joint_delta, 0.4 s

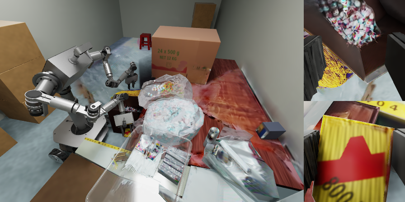R joints 27 75 9 -63 38 110 138, 474 -217 76, 34 -51 -79, -91 -39 -14, 57. L joints -7 108 -119 -108 62 141 64, 277 387 91, -15 1 -99, -51 -86 7, 50. Camera 814 -802 968, -18 74 -65, 97 24 1

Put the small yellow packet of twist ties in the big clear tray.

R589434512301595598474487 L500500500500500500500499
